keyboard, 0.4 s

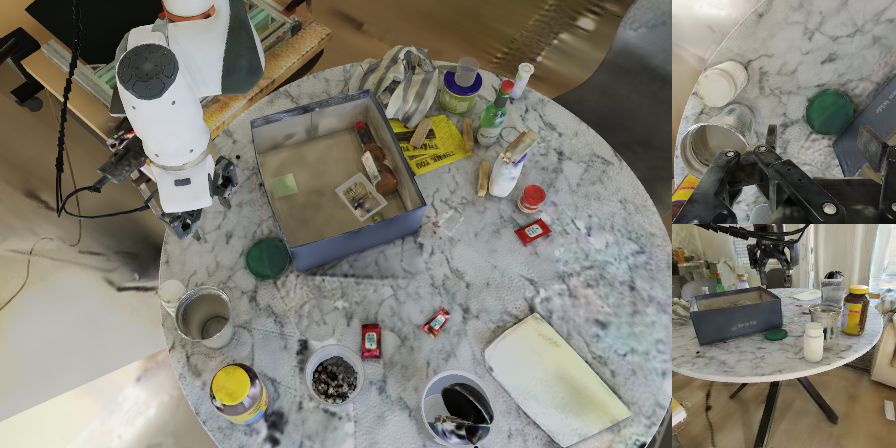R -211 791 410, 0 100 -3, 58 3 81, 72. Camera 985, 0 89 45, 100 0 0

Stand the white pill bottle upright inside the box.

> a55 f36 s50 q1 x1
